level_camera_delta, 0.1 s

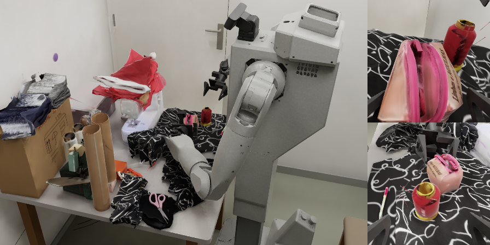R 157 1185 1991, -41 42 -81, -89 -1 45, 89. L 27 1262 1812, 34 27 90, 94 -19 -30, 88. Camera 1323, 0 56 83, 100 0 0

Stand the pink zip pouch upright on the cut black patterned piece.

R500500500500500500501 L497467487499500500502
